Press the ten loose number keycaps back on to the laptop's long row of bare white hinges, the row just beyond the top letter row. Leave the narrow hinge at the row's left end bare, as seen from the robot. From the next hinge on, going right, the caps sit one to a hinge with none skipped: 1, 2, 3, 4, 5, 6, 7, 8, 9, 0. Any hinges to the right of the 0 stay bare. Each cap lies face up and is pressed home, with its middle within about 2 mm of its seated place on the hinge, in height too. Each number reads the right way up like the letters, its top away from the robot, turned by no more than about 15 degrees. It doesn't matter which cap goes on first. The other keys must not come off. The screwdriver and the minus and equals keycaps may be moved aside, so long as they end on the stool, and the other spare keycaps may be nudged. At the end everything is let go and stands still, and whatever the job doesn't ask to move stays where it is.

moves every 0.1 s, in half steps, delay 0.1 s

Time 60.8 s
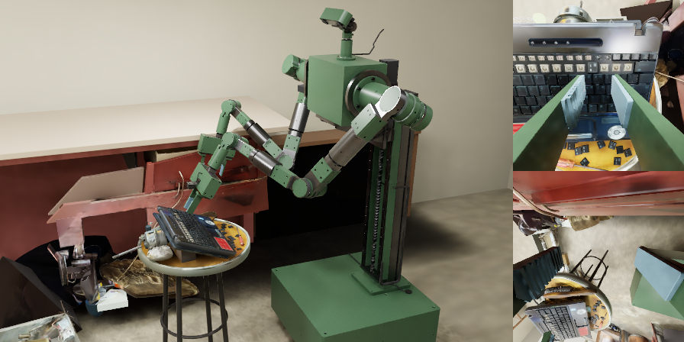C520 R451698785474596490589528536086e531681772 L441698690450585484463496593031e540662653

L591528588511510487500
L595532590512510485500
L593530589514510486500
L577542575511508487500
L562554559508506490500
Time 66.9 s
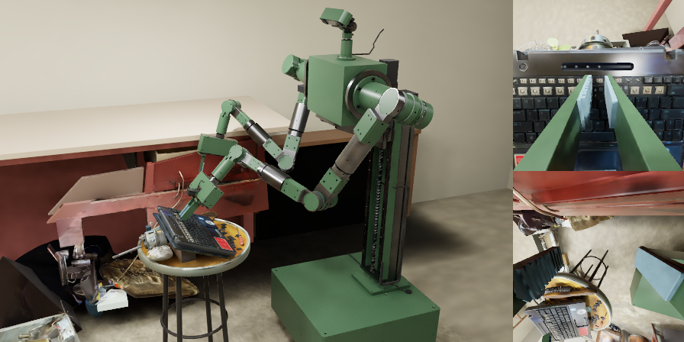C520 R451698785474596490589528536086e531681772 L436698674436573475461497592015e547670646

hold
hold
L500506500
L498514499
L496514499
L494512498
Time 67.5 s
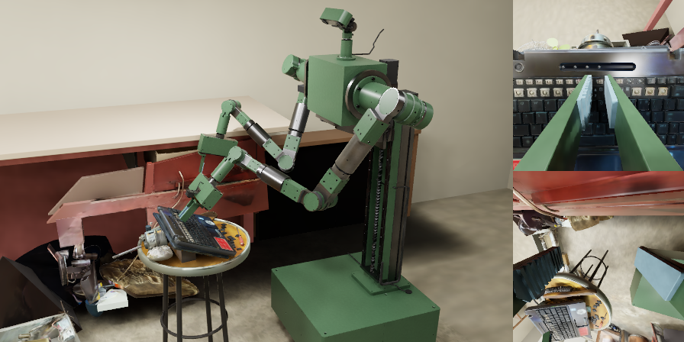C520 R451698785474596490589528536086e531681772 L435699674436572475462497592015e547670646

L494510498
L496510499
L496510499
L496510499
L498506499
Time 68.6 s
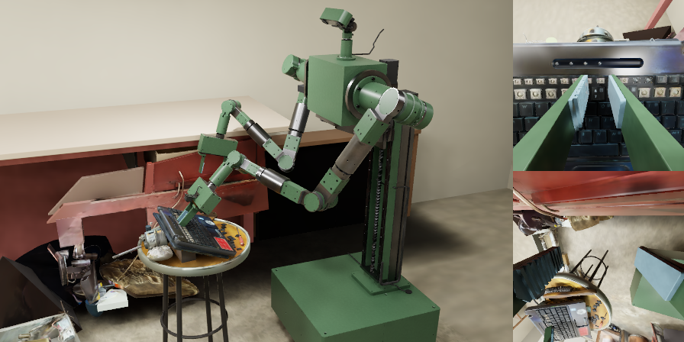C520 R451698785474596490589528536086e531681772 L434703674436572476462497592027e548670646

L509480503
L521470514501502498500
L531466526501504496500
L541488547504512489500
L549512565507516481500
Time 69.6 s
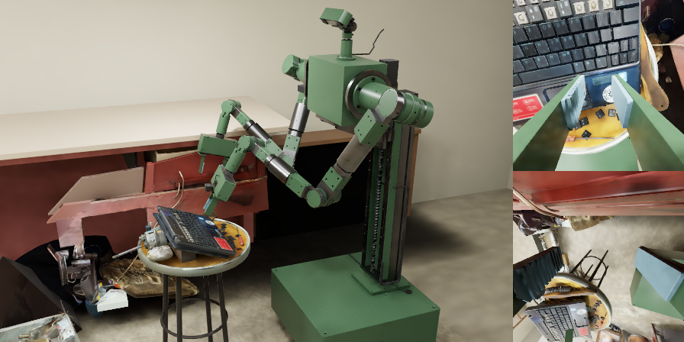C520 R451698785474596490589528536086e531681772 L459705704456590498485495599031e551671657

L548554566507516481500
L528564540504510489500
L512570519502506494500
L504550508
L500530500
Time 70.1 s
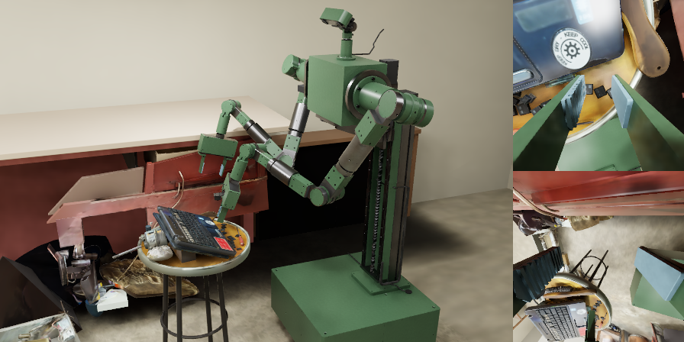C520 R451698785474596490589528536086e531681772 L466721714466594504492493599031e554672662

L500514500
hold
hold
hold
L499504502
L498510506
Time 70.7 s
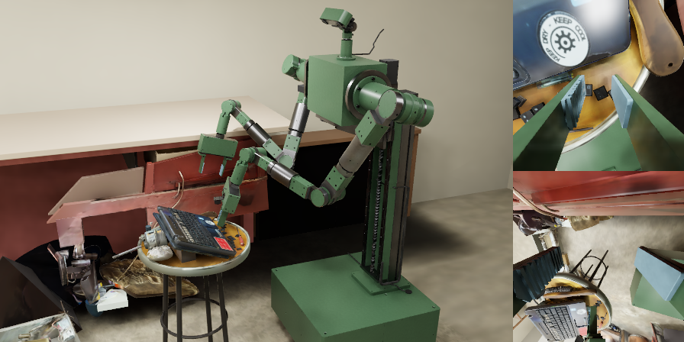C520 R451698785474596490589528536086e531681772 L465722714465594505493492599031e555673661

L498514506
L501516504
L501514503
L499510502
L504506499
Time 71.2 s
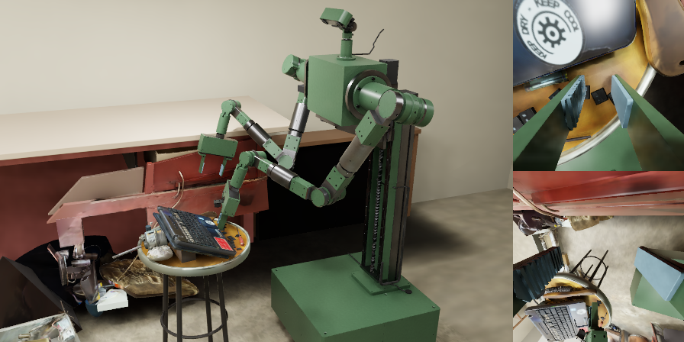C520 R451698785474596490589528536086e531681772 L465726715465594505493493599031e556673661

L510502497
L520502492
L527502491
L529502489
L531502490
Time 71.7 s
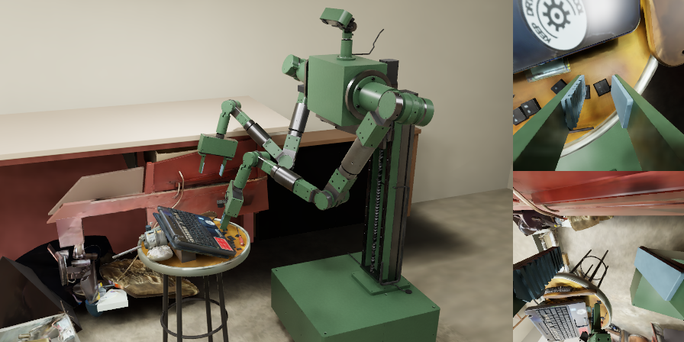C520 R451698785474596490589528536086e531681772 L470726714465593505493492599031e559676660

L522504493e527516501
L515502495e521510507
L509492499
L504486499
L502492490496500501500
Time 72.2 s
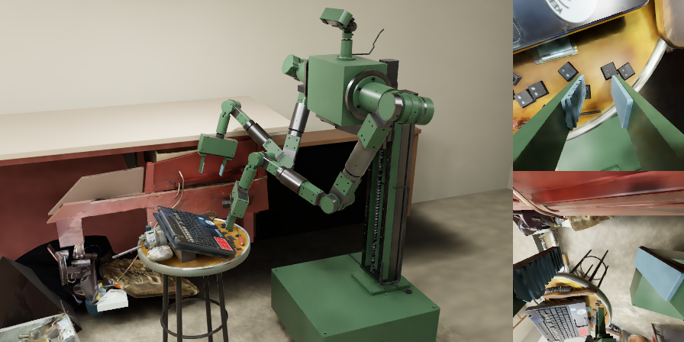C520 R451698785474596490589528536086e531681772 L474725712465594504493493599031e563678660

L499500480491500501500
L499506478492500499500
L500510481492500499500
L502512490
L501514498e511504510
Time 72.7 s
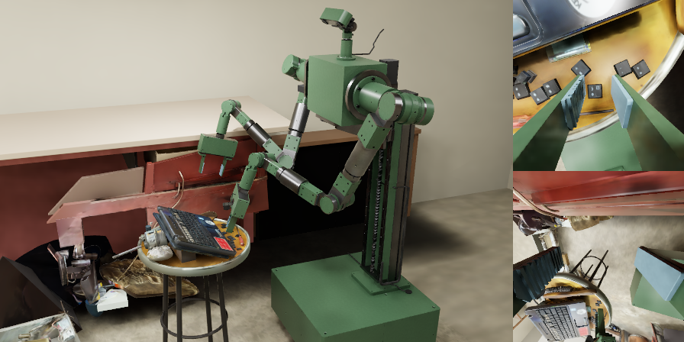C520 R451698785474596490589528536086e531681772 L474726708466594498492499600031e562678660

L500508500e509502510
hold
hold
hold
L500502500500500500477
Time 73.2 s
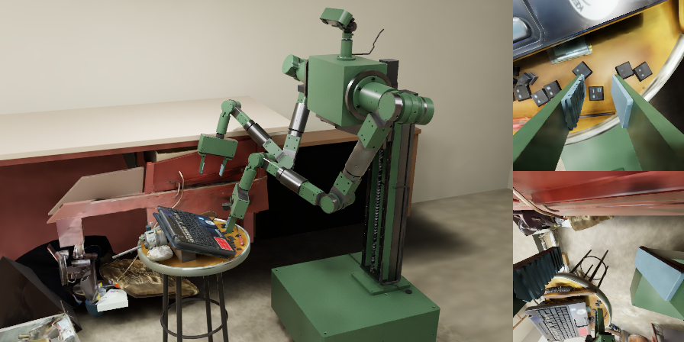C520 R451698785474596490589528536086e531681772 L474726708465594498492499600031e563678661

L500502500500500500477
L501506496500502500491
L505506498501502498494
L503498499500500500494
L502500501500500500494
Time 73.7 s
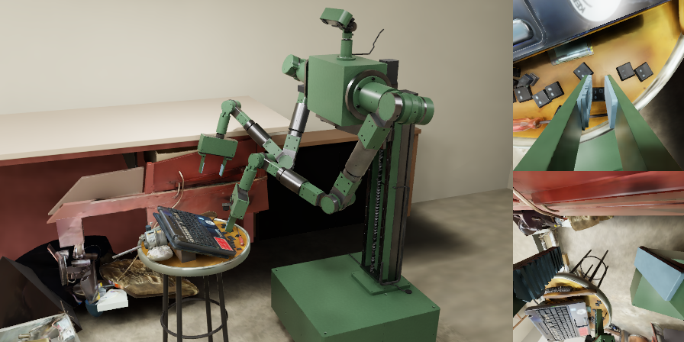C520 R451698785474596490589528536086e531681772 L473726708465594498492499600015e563678660

L500490500
L500480500
L498454499
L496432499
L476422489497494508490
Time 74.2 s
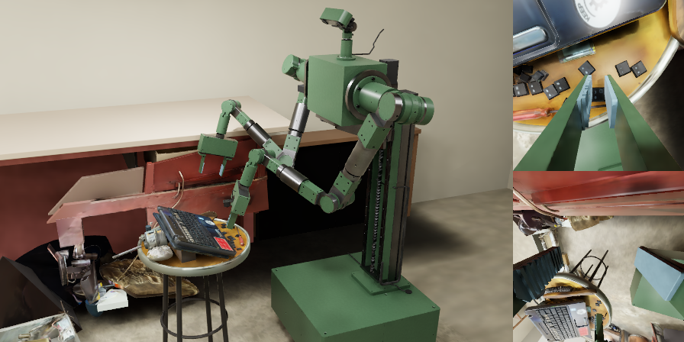C520 R451698785474596490589528536086e531681772 L474721707466594498492499600015e562677661

L458418481497490514490
L429430468497486520490
L404444455495480526490
L393448449494478530490
L389450447495478532490
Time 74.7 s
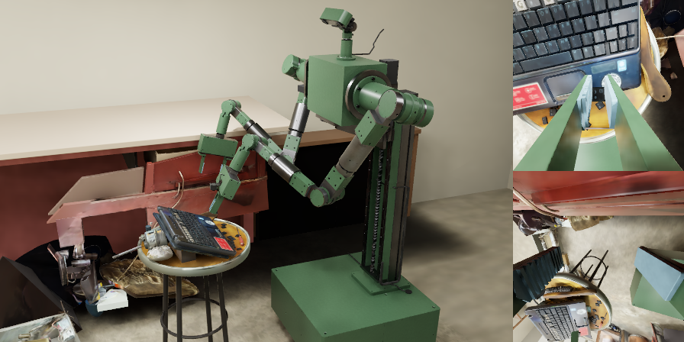C520 R451698785474596490589528536086e531681772 L457702699451587489479500598015e553672661

L403456452496480528490
L415460459496482524490
L434486470496488518490
L448508475496492511490e473480482
L467516486498496506490e479486482
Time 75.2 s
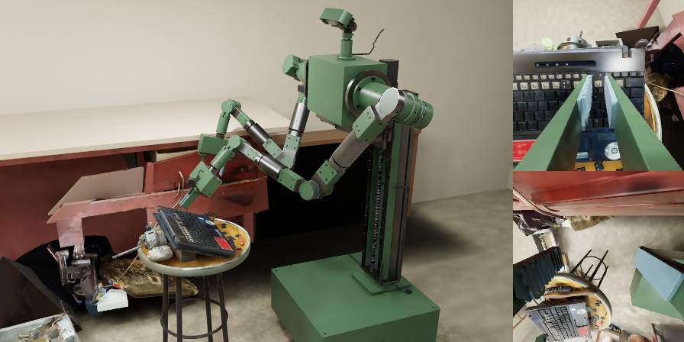C520 R451698785474596490589528536086e531681772 L434695689436573477463497593015e545665658

L484518492
L494510498
hold
hold
hold
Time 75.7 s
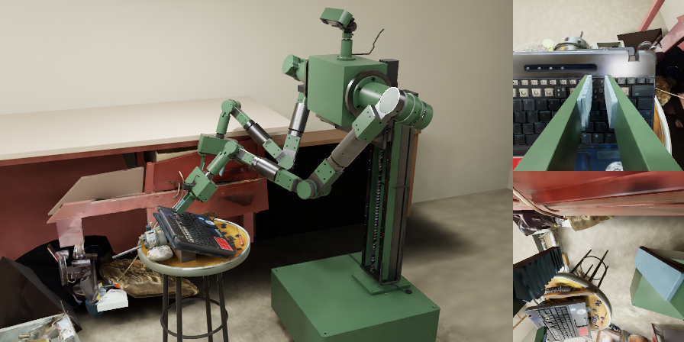C520 R451698785474596490589528536086e531681772 L431698687435572476462497592015e543664656

L498506499
L496512501
L494514500
L494512498
L496510499
L496510499
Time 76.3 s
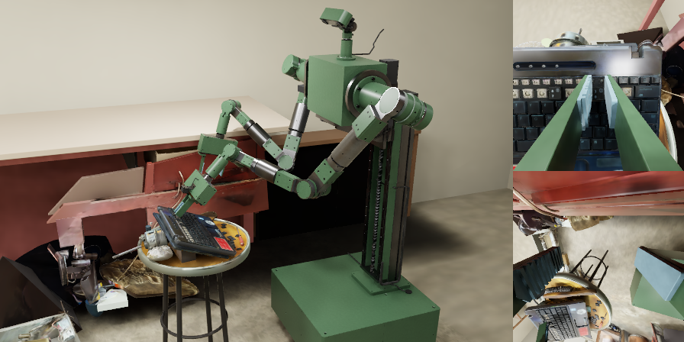C520 R451698785474596490589528536086e531681772 L429701687435572476462497593015e542664656

L496510499
L496510499
L498506499
hold
hold
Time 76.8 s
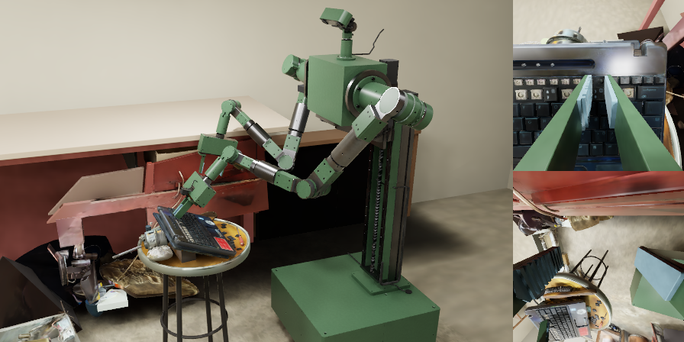C520 R451698785474596490589528536086e531681772 L429702687435572476462497593015e542664656

hold
L500500500500500500514
L500500500500500500511
L504490501
L508480501
L523474508503496497500
L537468515505494491500
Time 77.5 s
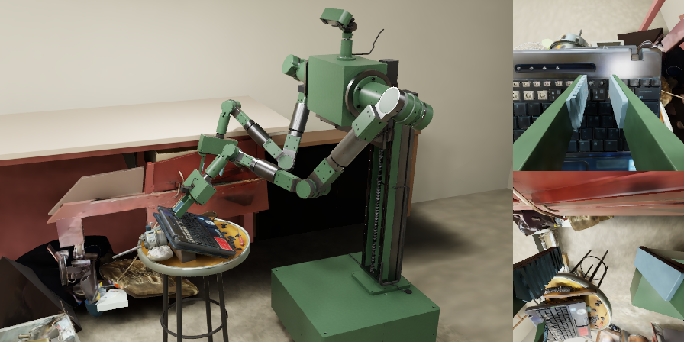C520 R451698785474596490589528536086e531681772 L430699687436572475461497592026e542663657

L554490522511490481500
L564514529518484473500e498490523
L584530539526478463500e493486525
L600538542529476455500
L604538546530474453500
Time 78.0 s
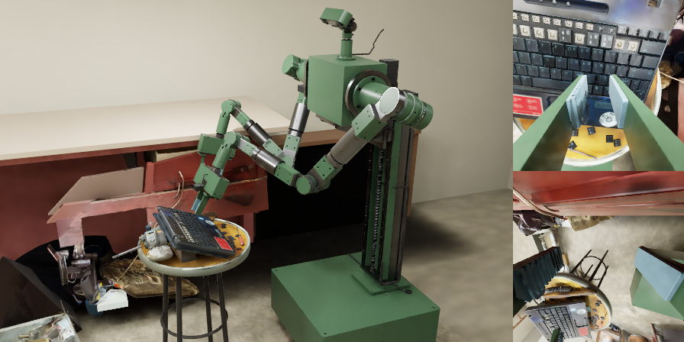C520 R451698785474596490589528536086e531681772 L449702694460590481447495585026e542662662

L606538549530472451500e483488489
L584550537525478460500
L563558527519484471500
L538566518512490483500
L516570508505496491500e498508476
